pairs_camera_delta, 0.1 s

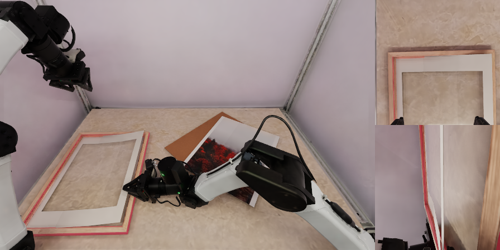R -200 213 579, -97 14 20, 24 74 63, 11. L -360 -125 579, -1 41 91, 100 -1 1, 54. Camera 579, 0 -77 -64

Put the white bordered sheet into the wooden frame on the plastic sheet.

R: position x=-11 y=-4 z=-8 rotation rx=+0.1 ry=+7.8 rz=-9.1 grip=+2 | L: position x=+0 y=+0 z=+0 grip=+1
